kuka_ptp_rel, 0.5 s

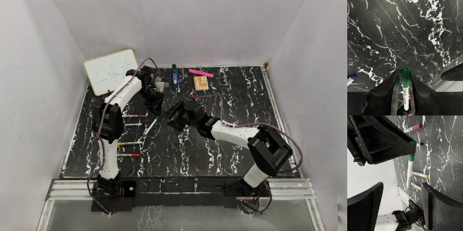R joints 44 92 52 11 -6 81, 295 59 146, 56 69 -47, -20 -43 -88, 60. L joints -19 122 107 -71 29 8, 352 102 102, -7 -48 -87, -46 -76 46, 13. Camera -170 0 954, 51 3 -86, 0 -100 -3

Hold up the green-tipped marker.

R: PTP_REL {A1 -5.58, A2 -5.72, A3 -2.54, A4 -3.56, A5 -4.52, A6 -3.15}
R: GRIP(59.7)
L: PTP_REL {A1 -3.58, A2 -13.95, A3 -23.36, A4 8.61, A5 -15.02, A6 41.79}
L: GRIP(0.0)
